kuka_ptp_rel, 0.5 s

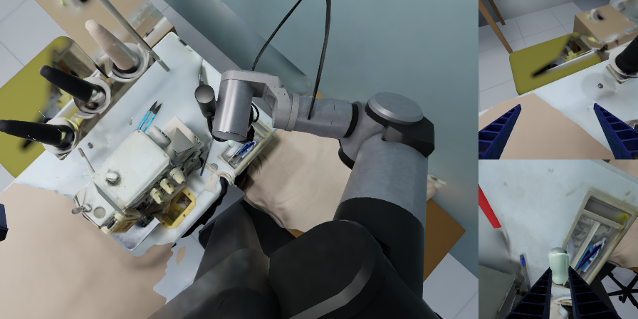R joints -19 -56 31 -117 -54 87 11, 253 -257 49, 0 0 -100, -83 -56 0, 25. L joints -3 29 24 -126 46 74 103, 437 331 230, 78 -19 -60, -26 -97 -3, 103. Camera 169 -201 727, 2 -4 -100, -60 -80 2

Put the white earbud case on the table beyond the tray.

R: PTP_REL {A1 -3.41, A2 -1.90, A3 1.87, A4 4.09, A5 -2.80, A6 -1.42, A7 -14.45}
R: GRIP(0.0)
